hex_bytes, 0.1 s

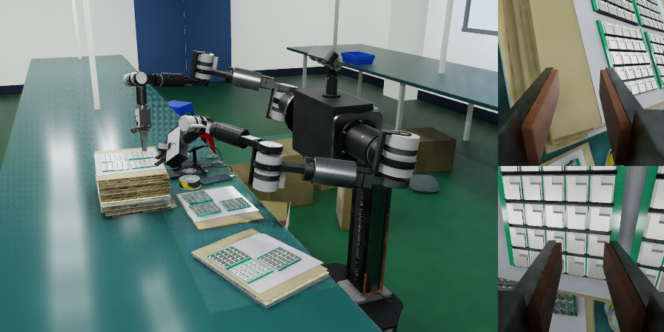R -440 661 2030, 4 96 -27, -34 26 90, 22. L -353 657 1862, -69 60 41, -3 -59 81, 23. Camera 882, 0 34 94, 100 0 0

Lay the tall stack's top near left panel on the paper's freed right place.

80A80C813800800800B318097F5816800800800B22
